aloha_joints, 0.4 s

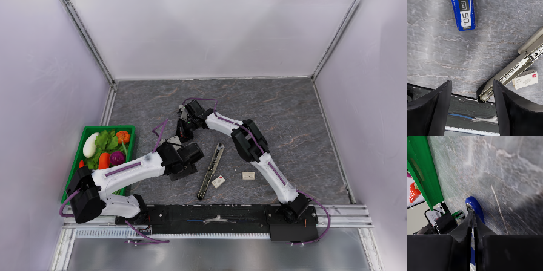R joints 42 153 123 -24 -46 45, 335 188 18, -18 82 -55, 11 -54 -84, 0. L joints -57 75 54 -60 -21 -78, 153 123 104, 40 6 -92, 36 -93 10, 51. Camera -162 16 963, 49 3 -87, 0 -100 -3
[-0.989, 1.300, 0.935, -1.044, -0.368, -1.361, 0.63, 0.729, 2.672, 2.142, -0.420, -0.797, 0.785, 0.00]

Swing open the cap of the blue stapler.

[-0.679, 1.385, 1.044, -1.005, -0.295, -1.051, 0.65, 0.681, 2.614, 2.045, -0.433, -0.781, 0.725, 0.00]
